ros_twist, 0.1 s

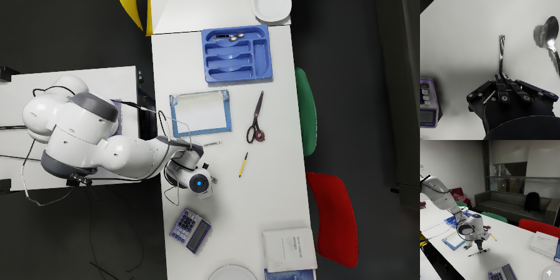R 469 -280 13, -1 0 -100, 48 87 0, 7. Camera 511 -181 1136, 1 6 -100, 100 -5 1

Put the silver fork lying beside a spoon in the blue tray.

twist: {linear: {x: 0.000, y: -0.001, z: 0.034}, angular: {x: 0.00, y: 0.00, z: 0.00}}
gripper: {position: 0.001}
